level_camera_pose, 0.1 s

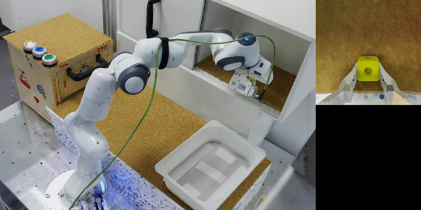R 478 932 1244, 34 88 34, 75 -3 -66, 32. Camera 1198, 4 66 75, 100 -6 0
R619733561534588534575497434032

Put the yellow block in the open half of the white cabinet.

R621734562534587537574500433059
